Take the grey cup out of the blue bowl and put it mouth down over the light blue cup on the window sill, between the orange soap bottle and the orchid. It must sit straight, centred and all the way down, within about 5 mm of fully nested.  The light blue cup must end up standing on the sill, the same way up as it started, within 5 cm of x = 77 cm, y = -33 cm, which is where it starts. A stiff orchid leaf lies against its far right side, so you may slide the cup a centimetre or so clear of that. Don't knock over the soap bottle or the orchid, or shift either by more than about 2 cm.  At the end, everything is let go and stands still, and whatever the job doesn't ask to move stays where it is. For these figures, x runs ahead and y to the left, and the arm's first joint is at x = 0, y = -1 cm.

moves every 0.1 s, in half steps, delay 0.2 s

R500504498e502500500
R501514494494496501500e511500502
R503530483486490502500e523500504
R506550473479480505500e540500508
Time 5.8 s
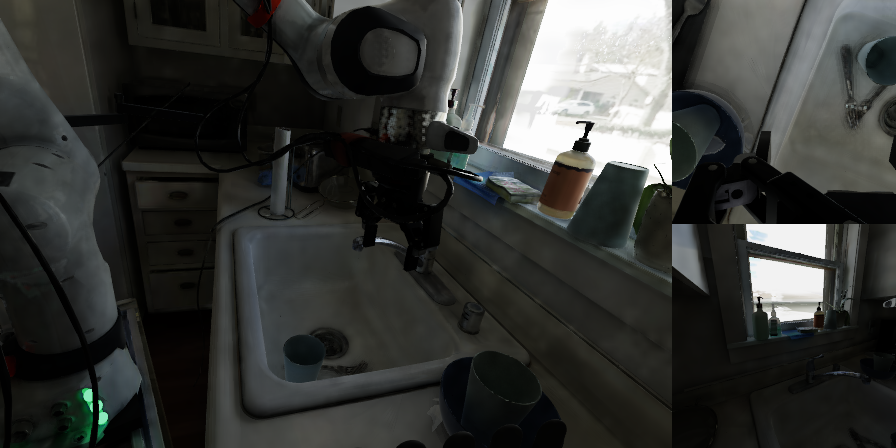C525 R527567361501599489443509582087e417462336

R508570464471472507500e555502513
R514584459463466508500e566504522
R519594454457458507500e576506532
R524598449451450508500e580510544
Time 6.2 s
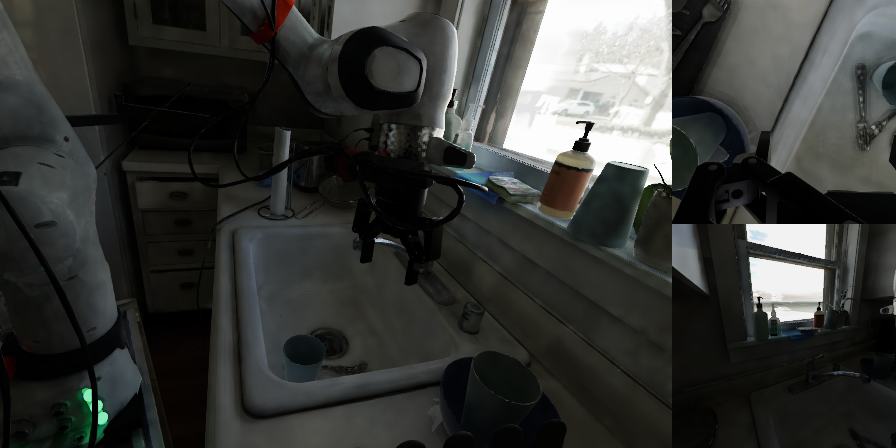C525 R527574357499598478436516575087e423463337

R528596447447444509500e582514556
R534590446443438509500e580518568
R540582447441432510500e573522577
R545570450439428510500e565528589
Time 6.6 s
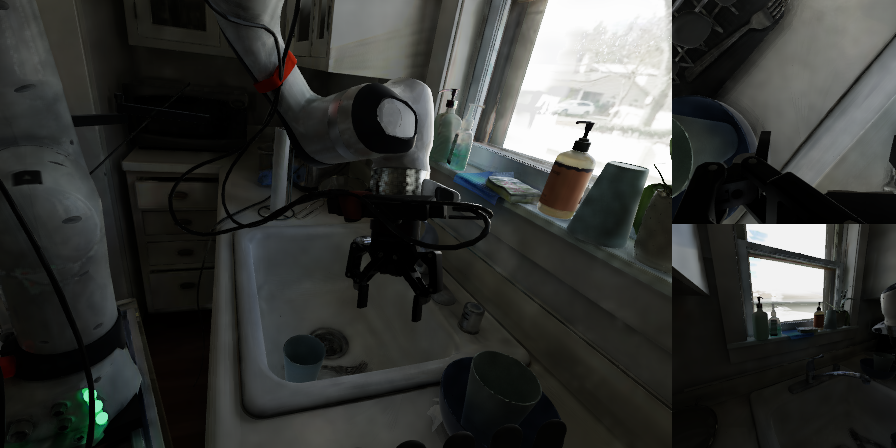C525 R529586350502591458422528556087e432463342

R550554458437424510500e552530599
R557536464435422509500e538534609
R563518474433420509500e524536614
R564504484435422511500e513540615
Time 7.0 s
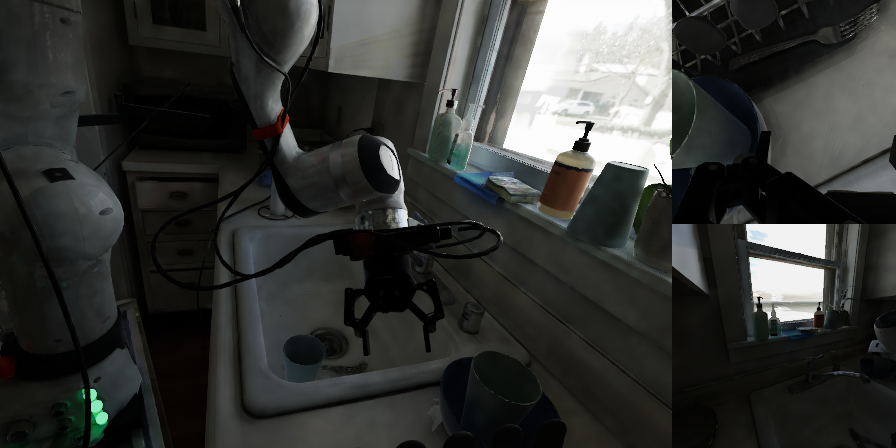C525 R535598341520572433407535509087e442467355

R566492493437426510500e500540611
R563480504439430510500e489540607
R561470512442434507500e479540599
R555464517446440507500e472538590
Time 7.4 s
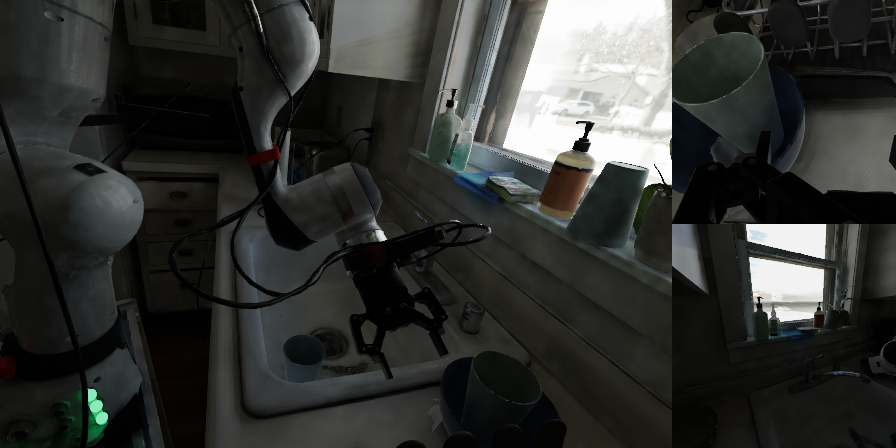C525 R544599338546549426411526463087e444472370

R546464521453448508500e468534578
R538466522461458506500e468530566
R528470520468468505500e472524551
R519478515478478504500e479516534
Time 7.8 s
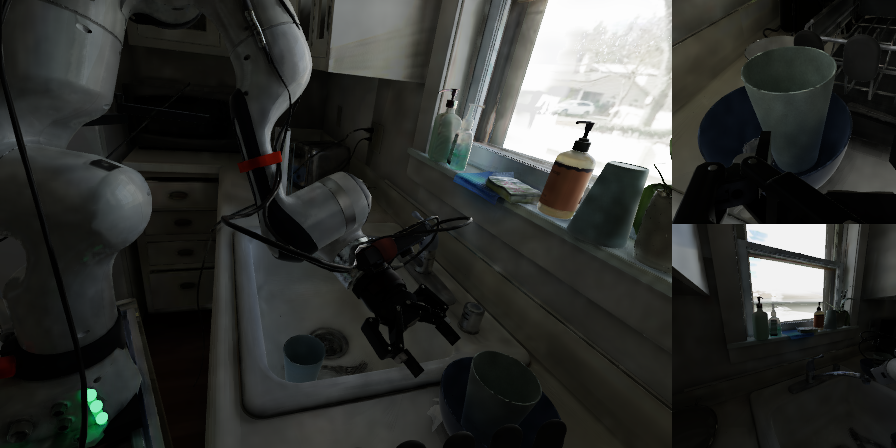C525 R552594340566532432426510433087e442477382

R509486509486486502500e487508518
R505494503492492503500
R502496500496494503500
hold
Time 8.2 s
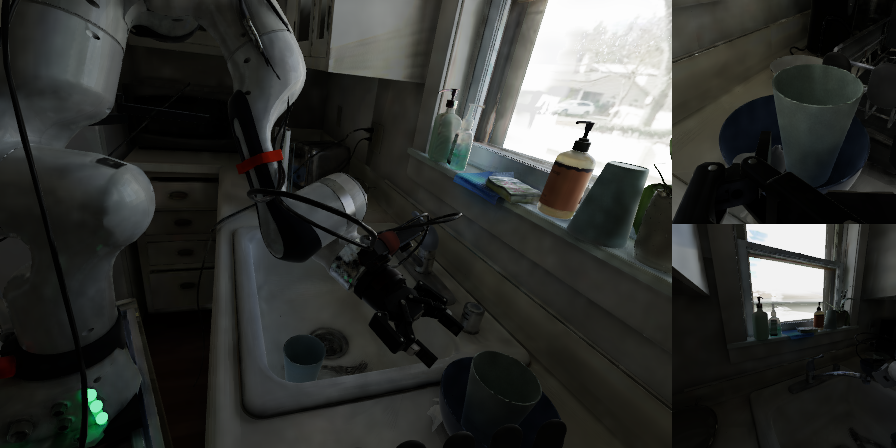C525 R555591343572526436433502426087e439480387

hold
hold
hold
R496500503
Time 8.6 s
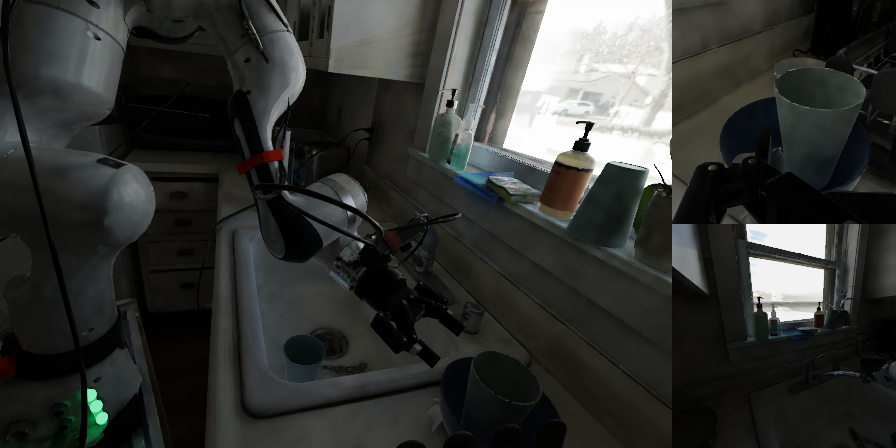C525 R555591342573525437435500424087e439480388

hold
hold
hold
R511510492
